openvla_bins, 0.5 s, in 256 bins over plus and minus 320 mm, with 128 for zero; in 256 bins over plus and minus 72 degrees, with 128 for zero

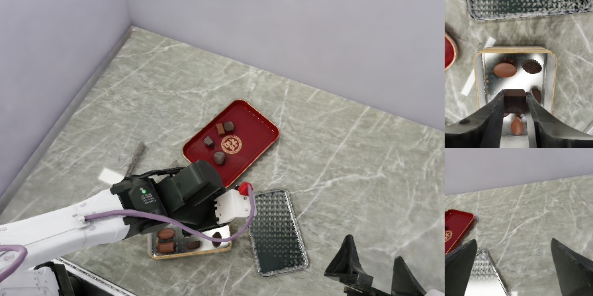R 257 175 511, 37 -86 37, 92 40 1, 89. L -28 156 669, 53 32 78, 12 89 -44, 26. Camera 773, -1 -40 -92

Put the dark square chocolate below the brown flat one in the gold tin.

128 128 128 128 128 128 253 127 131 132 125 124 128 46
